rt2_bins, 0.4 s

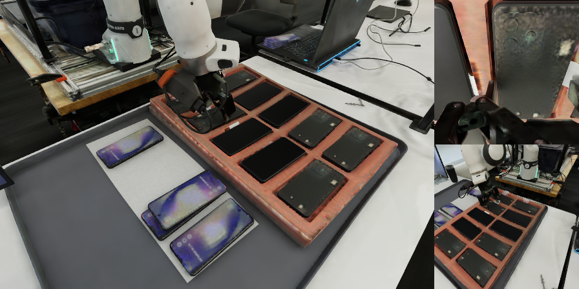R 486 -54 49, 4 30 -95, -99 14 0, 81. Camera 858 -480 466, -47 54 -69, 74 67 2

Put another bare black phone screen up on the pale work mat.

0 138 127 145 119 130 128 0
